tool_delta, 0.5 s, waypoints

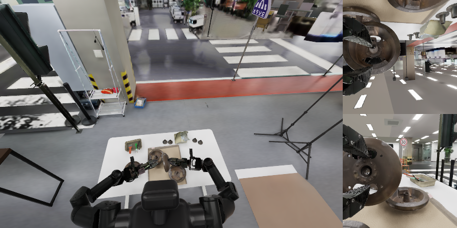R -18 1122 491, -97 19 16, 19 98 1, 57. L -113 1096 477, 91 3 42, 4 -100 -1, 44. Camera 1278, 0 73 69, 100 0 0

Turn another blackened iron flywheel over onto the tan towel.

R483473520522505505459 L497501499496501498501
